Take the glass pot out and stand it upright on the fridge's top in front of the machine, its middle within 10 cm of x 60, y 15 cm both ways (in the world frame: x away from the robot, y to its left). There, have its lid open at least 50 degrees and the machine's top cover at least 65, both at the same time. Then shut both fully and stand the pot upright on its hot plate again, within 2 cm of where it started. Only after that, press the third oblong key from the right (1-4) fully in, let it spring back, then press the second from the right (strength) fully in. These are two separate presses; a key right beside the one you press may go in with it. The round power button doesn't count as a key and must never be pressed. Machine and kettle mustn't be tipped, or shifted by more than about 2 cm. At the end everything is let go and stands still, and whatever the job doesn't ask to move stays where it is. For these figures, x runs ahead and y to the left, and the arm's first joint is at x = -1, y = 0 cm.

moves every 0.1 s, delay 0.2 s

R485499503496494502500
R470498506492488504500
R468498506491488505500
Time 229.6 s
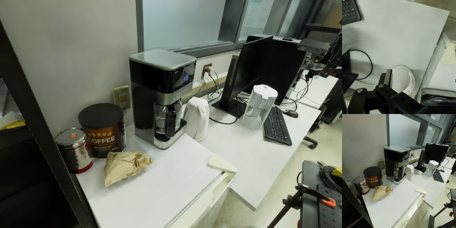C533 R614537369500598521443518420088e695476266

R459496511490486506500
R453496514489484508500
R457495513490485507500
R455496516490485508500
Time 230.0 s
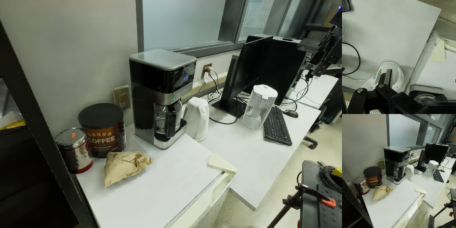C533 R607537370494599515452510413088e693473271

R452496517491484509500
R456495516492485509500
R454496518493485510500
R453496520493485511500
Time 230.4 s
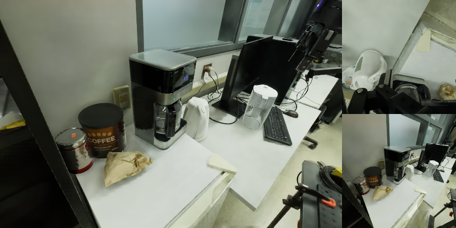C533 R594537374484599503466497406088e686469283

R455496520494486511500
R454497523495486512500
R453498525496485513500
R455498524496486513500
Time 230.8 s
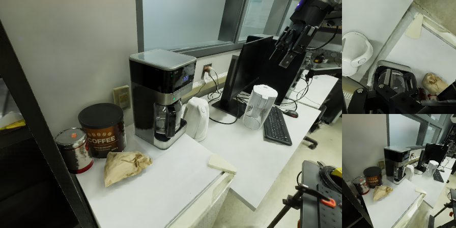C533 R584537378475597495478490403088e680466290

R455499526497487514500
R454499529498487515500
R456499528499488514500
R456500531500488515500
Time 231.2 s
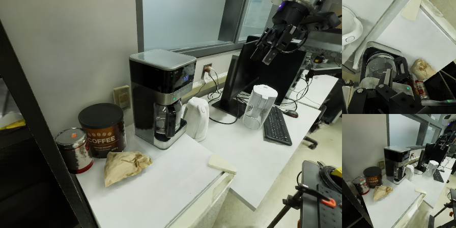C533 R571538385461591487494483402088e670465299

R456500533500489516500
R458500532501490515500
R459502536502491515500
R459502537502491516500
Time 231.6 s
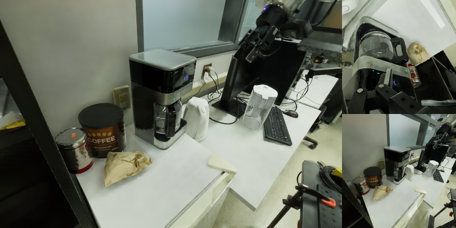C533 R560539392449584481507482402088e660466306

R462502535503491516500
R464503538503491516500
R467504539504492517500
R471503539504493516500
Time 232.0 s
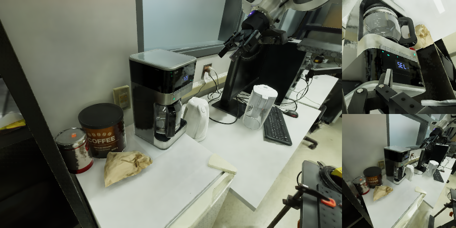C533 R550541400439577479516486402088e650468312

R479501531503495512500
R483500527503496510500
R484497522503497510500
R484496520503497510500
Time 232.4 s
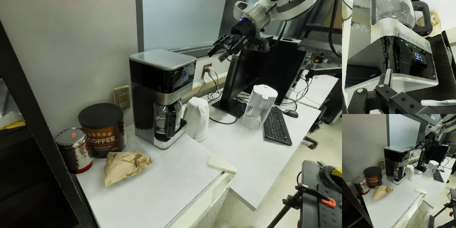C533 R543544410430568478522492403088e641473319

R486496518502497509500
R488497516502497508500
R489497515502497507500
R490497514502497507500
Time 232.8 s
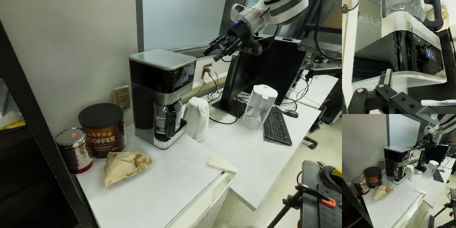C533 R540544415426563479524495403088e637475322

R490497513502498507500
R491497513501498507500
R492496511501498506500
R493496508501498505500
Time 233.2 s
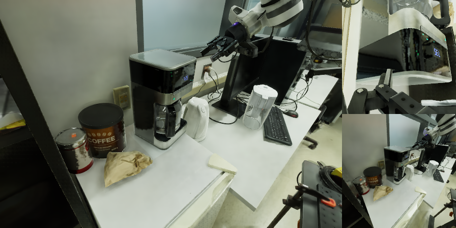C533 R538545418423561479524498403088e635477324

R494495506501498504500
R495494504501498503500
R495494504501498503500
R496494504500498503500
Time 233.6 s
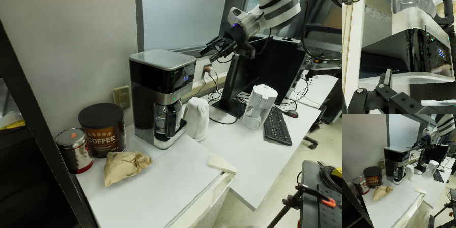C533 R538545419422560479525499403088e635478326

R497495504500499503500
R498498503
R499500502
hold
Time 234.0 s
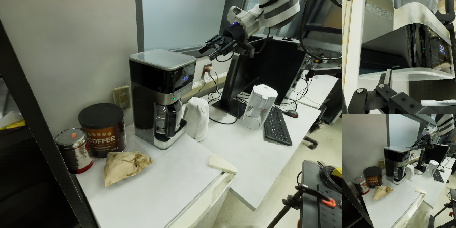C533 R537544420421558479526500403088e634478326

hold
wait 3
R491510496
R481521494
R473530491
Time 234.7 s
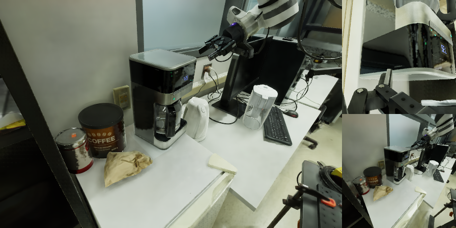C533 R536544420421557478526500404088e634479327

R469537491
R475529491
R482518490
R487506490
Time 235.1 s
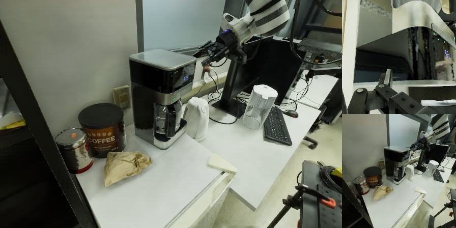C533 R529551417421556477527499404088e631480328

R490498489
R493495489
R494492488
R495486488
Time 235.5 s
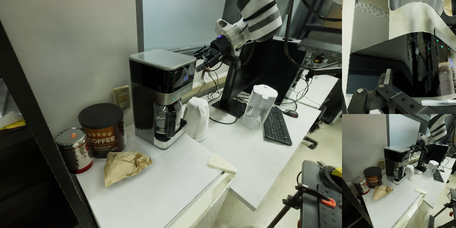C533 R525555415421557477527499404088e629482328

R495480487
R494473487
R494467486
R491460486
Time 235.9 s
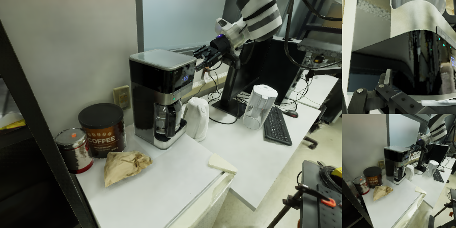C533 R525553416421557478527500404088e629481327

R490455486499500500500
R484448490498500501500
R481444494498501503500
R472443503497504506500
